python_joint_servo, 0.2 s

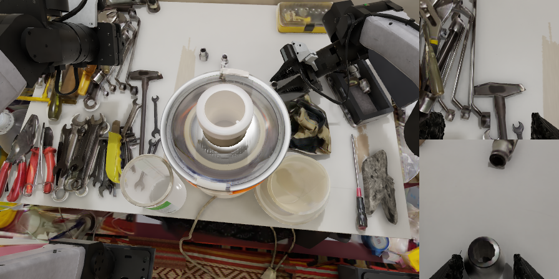R joints 15 153 128 -70 -58 -96, 434 -42 21, -26 80 -53, 95 31 -1, 33. L joints 0 86 71 -36 0 0, 406 309 186, 62 -1 -78, 0 -100 0, 56. Camera 86 67 600, 32 7 -94, 9 -100 -4
right.servo_j([0.266, 2.679, 2.234, -1.219, -1.005, -1.674])
right.gripper.move(0.033)
left.servo_j([-0.003, 1.500, 1.240, -0.633, -0.001, -0.007])
left.gripper.move(0.056)

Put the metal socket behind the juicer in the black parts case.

right.servo_j([0.266, 2.679, 2.234, -1.219, -1.005, -1.676])
right.gripper.move(0.035)
